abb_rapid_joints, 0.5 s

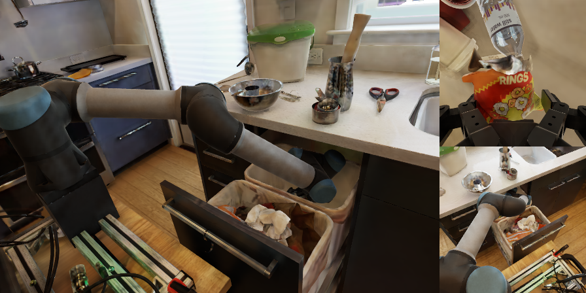R joints -225 11 29 -105 -75 79, 640 -363 -411, -10 47 -88, -77 52 37, 74. Camera -103 -733 382, 60 62 -51, 65 -75 -13
MoveAbsJ [-225.1,11.0,28.9,-105.2,-75.0,79.5], vmax, fine, tool0;
g_MoveTo 73.9;

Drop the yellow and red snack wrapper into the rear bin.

g_MoveTo 85.0;
